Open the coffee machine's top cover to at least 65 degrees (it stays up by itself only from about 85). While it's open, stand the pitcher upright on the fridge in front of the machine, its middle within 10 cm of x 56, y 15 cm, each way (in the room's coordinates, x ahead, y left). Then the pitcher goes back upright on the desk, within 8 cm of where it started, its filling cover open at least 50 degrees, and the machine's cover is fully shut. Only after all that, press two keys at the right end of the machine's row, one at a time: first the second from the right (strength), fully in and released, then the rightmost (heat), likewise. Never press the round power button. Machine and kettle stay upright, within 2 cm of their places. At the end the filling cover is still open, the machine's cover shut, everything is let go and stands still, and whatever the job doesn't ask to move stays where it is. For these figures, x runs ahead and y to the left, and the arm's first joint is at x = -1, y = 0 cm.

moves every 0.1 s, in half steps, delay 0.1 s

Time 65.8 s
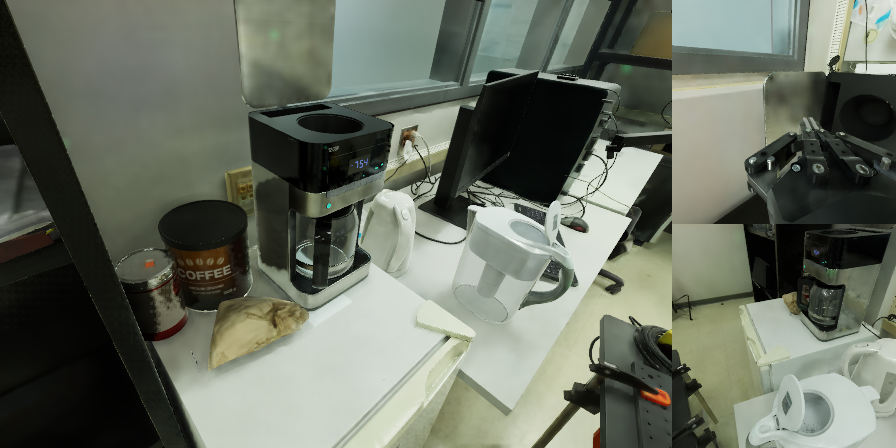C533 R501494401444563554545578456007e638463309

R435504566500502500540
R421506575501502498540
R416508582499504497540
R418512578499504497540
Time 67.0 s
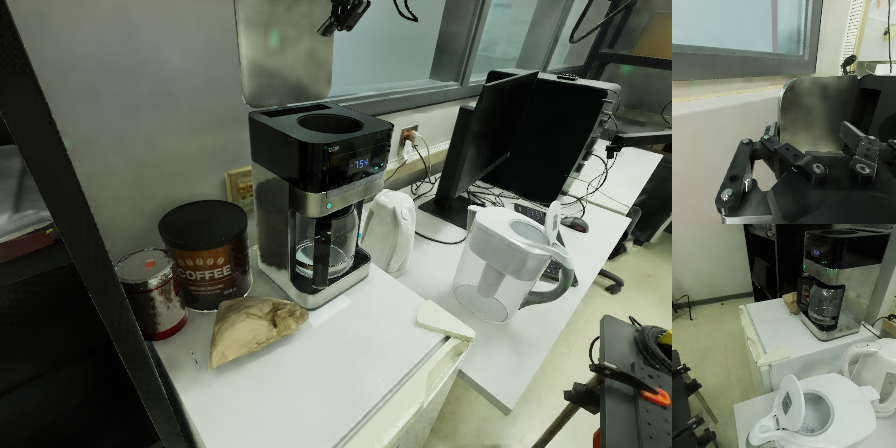C533 R485502418445563555544578455088e621476322

R547522449499506497500
R564524436497510496500
R577526428495512496500
R584534427495516496500
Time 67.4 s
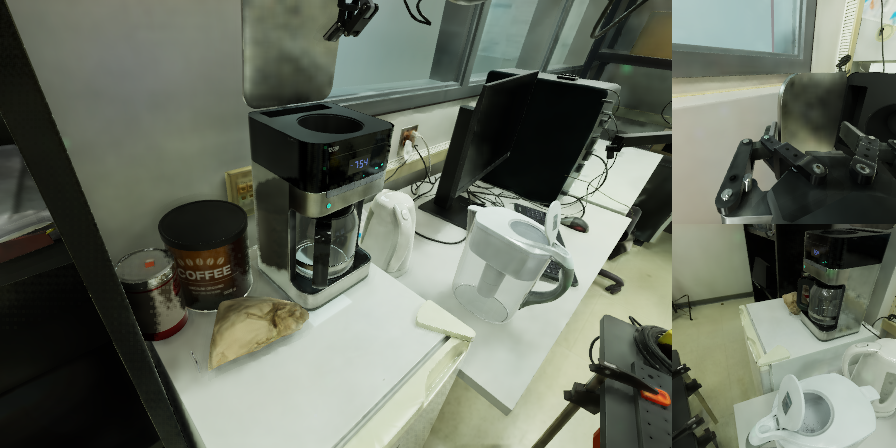C533 R489503412446563556544578455088e625471318

R588540427494518495500
R577536442495516497500
R569550449495516497500
R563564457495516496500
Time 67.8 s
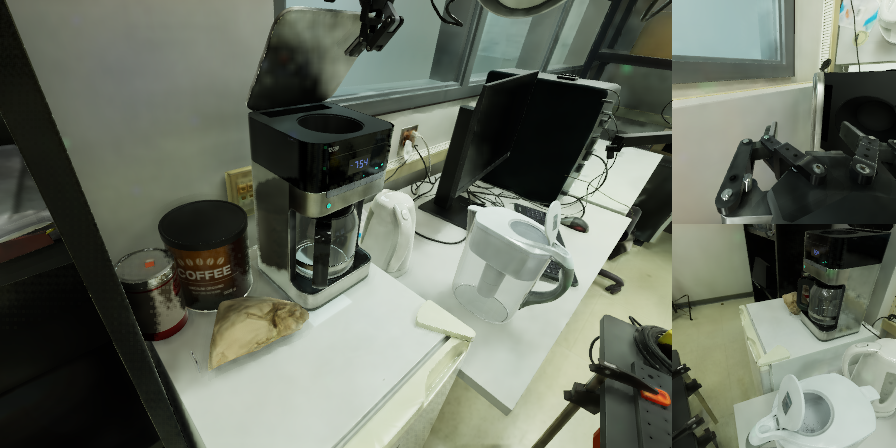C533 R498508402451566557543575450088e633465311

R552564465497514496500
R544570468496514498500
R538574472496514498500
R529556481497510501500
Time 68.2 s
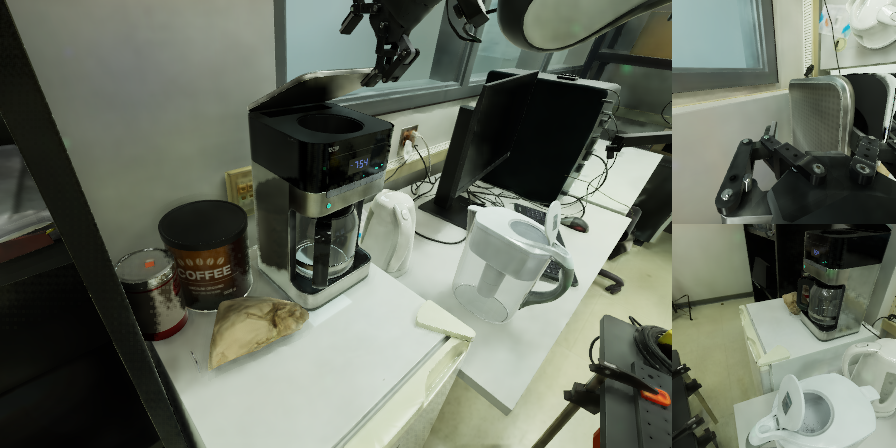C533 R506519397457569558542572445088e637463308

R523554484497508501500
R519550489499508502500
R520542487500508500500
R519536485
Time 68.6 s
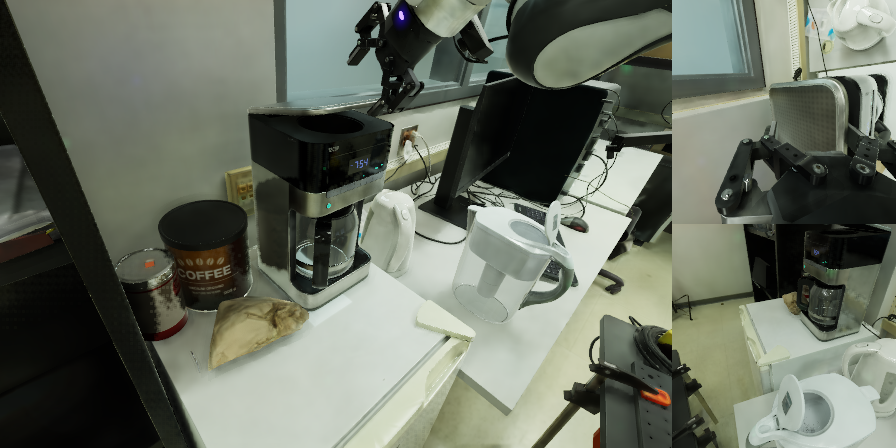C533 R509529394460571557541570442088e638462307

R518518482
R519504480
R524498478505504504500
R527496475506504505500
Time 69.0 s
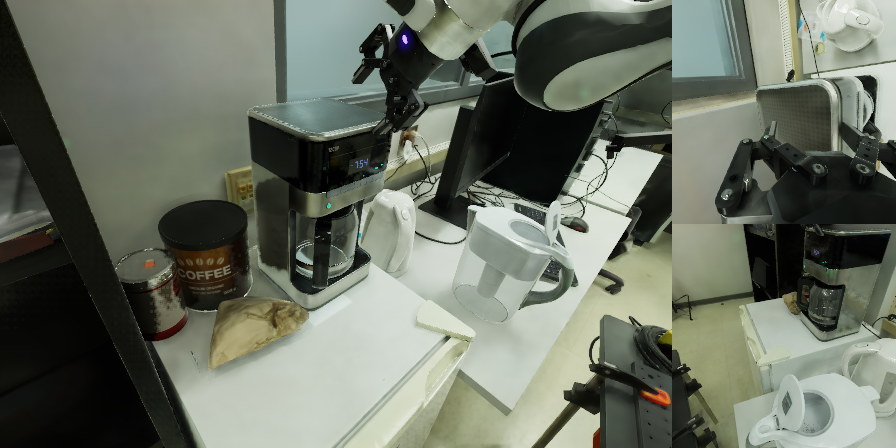C533 R512534390461572557541569441088e640461306

R542508465512514508500
R556520454517524511500
R549520459515524510500
R556526458515528510500
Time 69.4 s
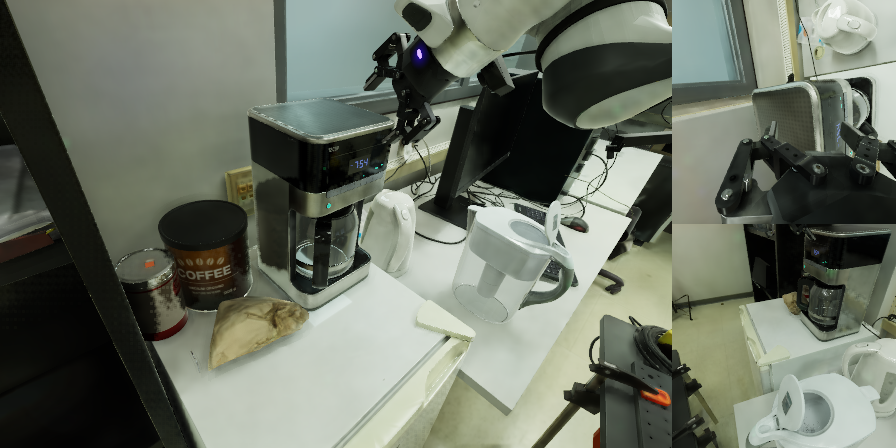C533 R517537385462568563536573442088e643460304

R559526460518530509500
R562530459522532510500
R552544465520528510500
R541556475517524511500
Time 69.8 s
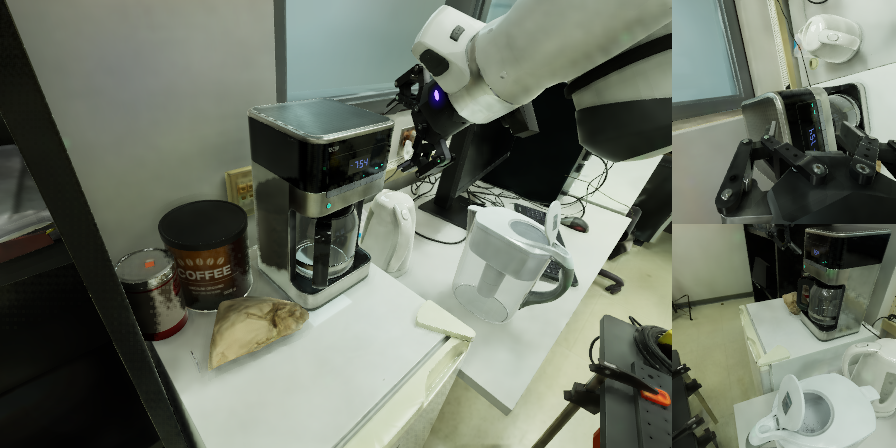C533 R525544378469563571527578443088e647459300

R531566486515520510500
R517546497512514508500
R502552505511510505500
R490558511509506504500
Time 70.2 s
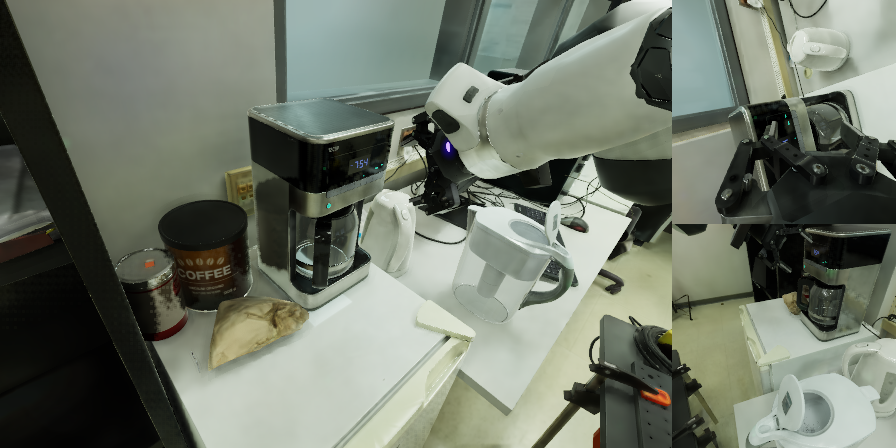C533 R532556374473560576520580444088e646459300

R484568515509504504500
R482560514509504504500
R475552519507504503500
R469540523509504504500
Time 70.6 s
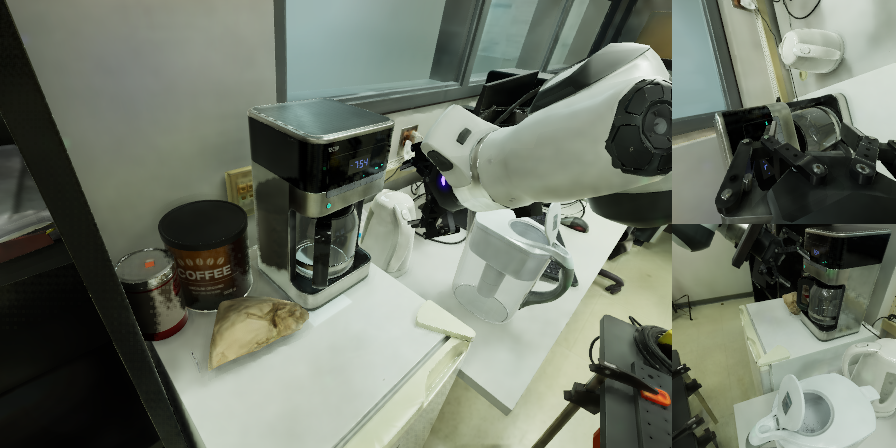C533 R533566374474559576520581444088e642460301

R465528527508502506500
R461520530508502506500
R459514529508502506500
R458508531508502506500
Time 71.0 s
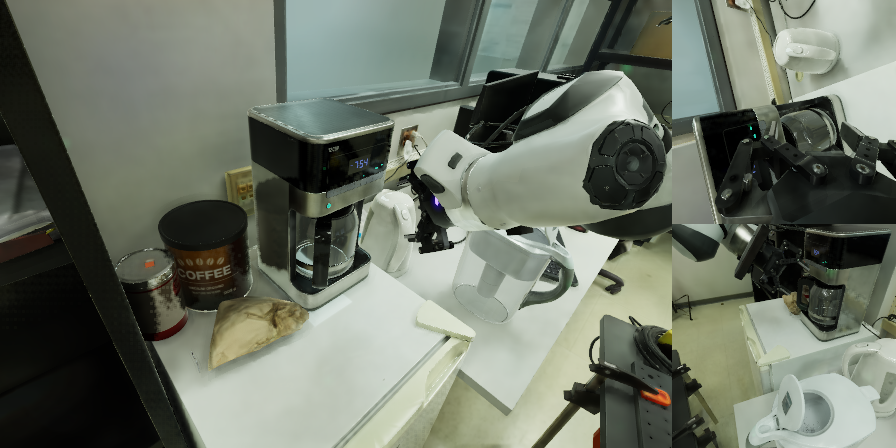C533 R533572374475559576520580444088e637462303

R459504534508502506500
R458502535508502506500
R459502538508502506500
R459502538508502506500
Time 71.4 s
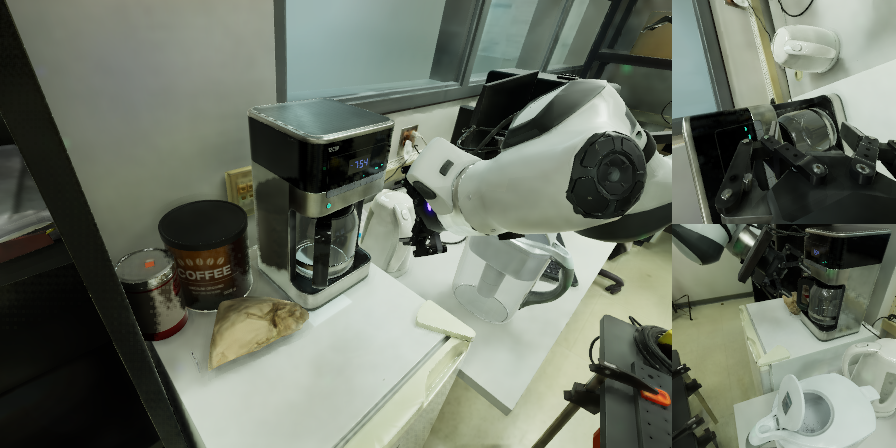C533 R531575375475559577520581444088e635463304

R463500535508502506500
R466496530508502506500
R467492526506502505500
R470490525506502505500
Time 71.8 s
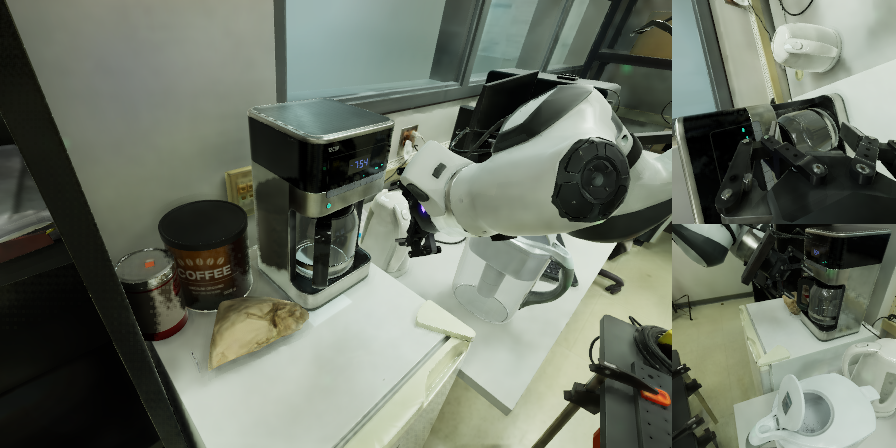C533 R530576376475559577520581444088e633464305

R470490525506502505500
R473490525506502505500
R474494521506502505500
R482498514
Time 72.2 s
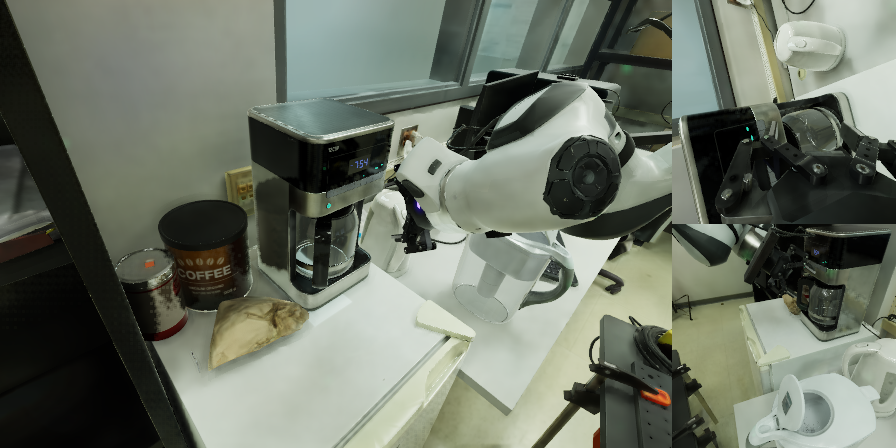C533 R528575378474558578519582446088e632464306

R488500506
R496500500
hold
R504496497
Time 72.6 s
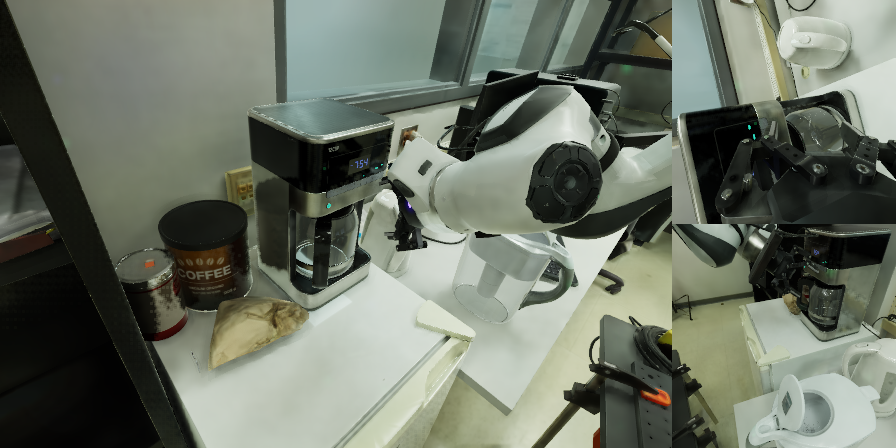C533 R526575380474556579517583447088e630465307

R505496498
R505496498
R505496498
R505496498
R505496498
R504496497
R504496497
R504496497
R505498498
R505500498
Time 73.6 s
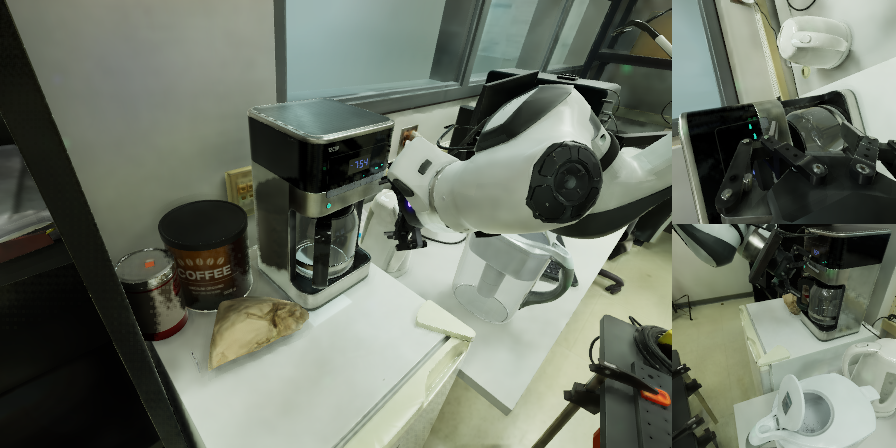C533 R525575380474556579517583447088e630465307

R505500498
R505502498
R504502497
hold
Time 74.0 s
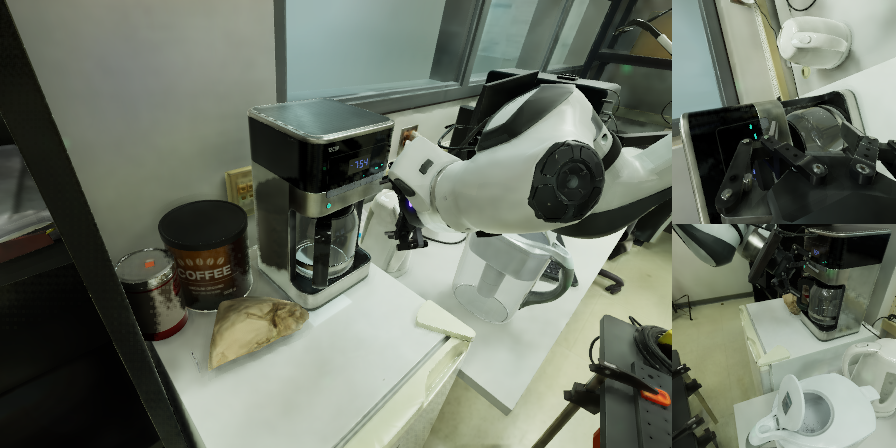C533 R526575380474556579517583447088e630465307

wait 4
R496498505
R493498510
R489498513
R486498515
R482498518
R480500519
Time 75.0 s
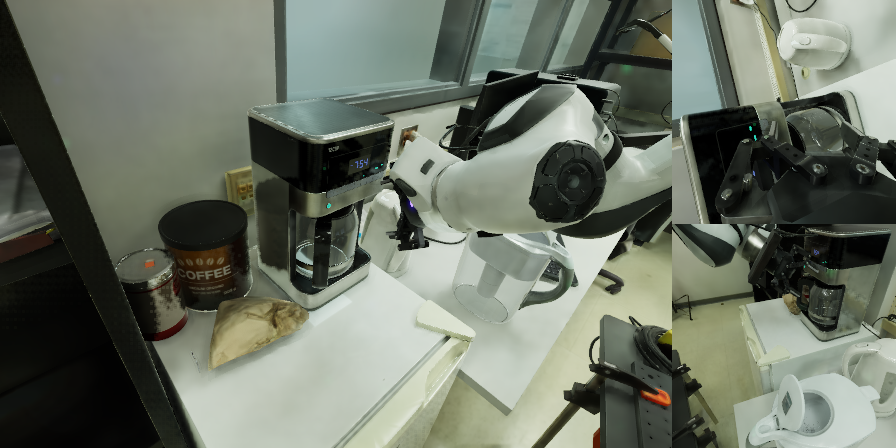C533 R526574380474556579517583447088e630465307

R477502520
R477504520
R474506521
R472508522
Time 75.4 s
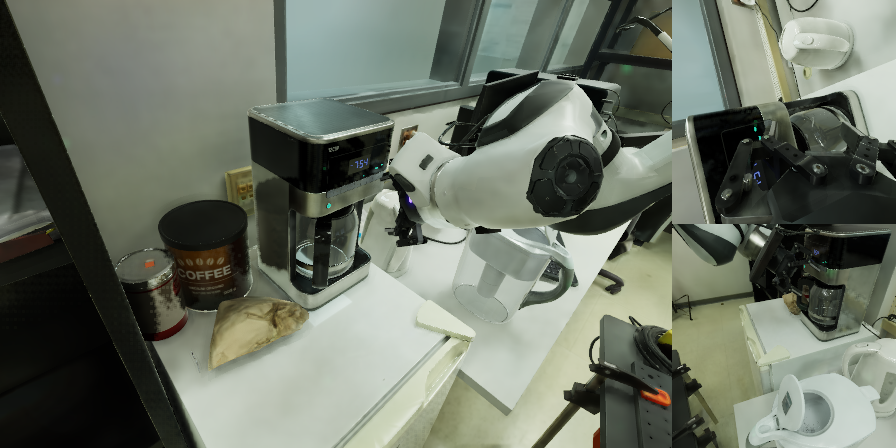C533 R526573381474555579516583447088e630465307

R473510518
R474514516
R478516514
R479514512
